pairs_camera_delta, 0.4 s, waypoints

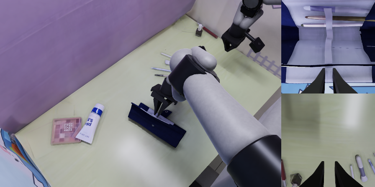R 359 -186 969, -1 48 88, -68 64 -36, 14. L 63 71 871, -34 83 44, 82 49 -29, 10. Camera 889, 0 -51 -86

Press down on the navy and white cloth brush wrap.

R: position x=+32 y=-24 z=+10 rotation rx=-1.7 ry=+0.4 rz=+0.2 grip=+73 | L: position x=+14 y=-13 z=+17 rotation rx=-3.2 ry=-2.0 rz=+1.3 grip=-10
